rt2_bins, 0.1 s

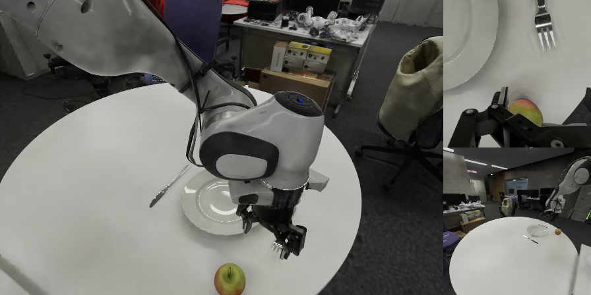R 469 -395 100, -4 0 -100, -19 -98 0, 88. Camera 156 -454 610, 68 37 -63, 49 -87 2

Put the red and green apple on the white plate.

0 120 130 128 128 128 125 1
